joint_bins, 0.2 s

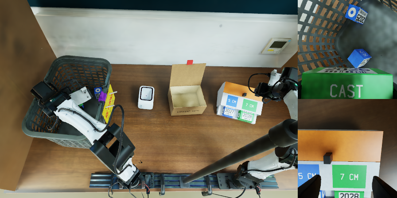R joints -23 92 79 -42 -4 -4, 396 -400 215, 55 -15 -82, -26 -97 0, 60. L joints 52 93 87 -53 29 103, 306 520 248, 65 5 -76, -63 -53 -57, 77. Camera -119 211 940, 54 -3 -84, 0 -100 4

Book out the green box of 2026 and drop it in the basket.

128 128 128 128 128 128 153 128 128 130 126 128 128 255
